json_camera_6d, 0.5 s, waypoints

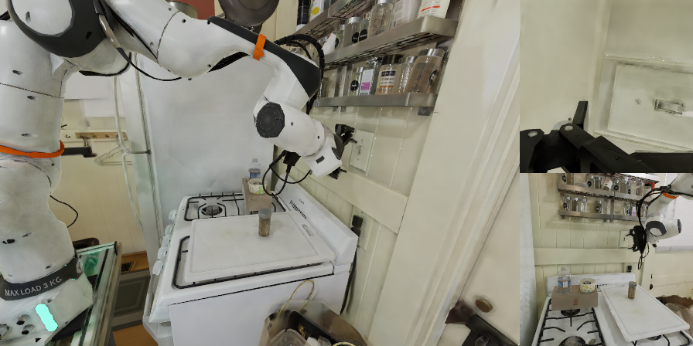R 272 -49 607, 74 16 65, 29 -95 -10, 87. Camera 470, 5 -95 -32
{"arm": {"position": [0.272, -0.049, 0.607], "rotation": [-0.603, -0.263, 0.753, 0.289, -0.952, -0.101], "gripper": 0.087}}

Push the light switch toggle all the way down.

{"arm": {"position": [0.292, -0.043, 0.613], "rotation": [-0.597, -0.281, 0.751, 0.296, -0.948, -0.119], "gripper": 0.087}}
